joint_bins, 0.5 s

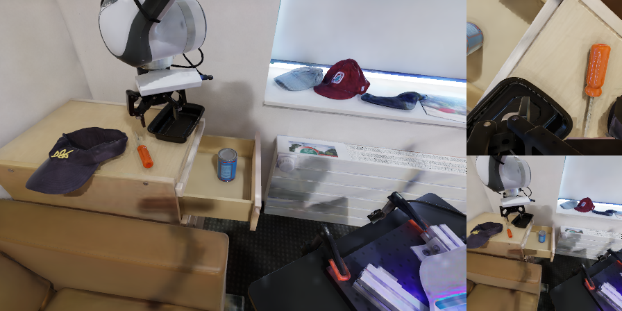R joints 39 44 -11 -89 11 138 16, 632 361 116, 8 3 -100, -11 99 2, 89. Camera 62 429 478, 66 -36 -66, -43 -90 6

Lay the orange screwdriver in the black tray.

133 140 129 147 128 120 138 255
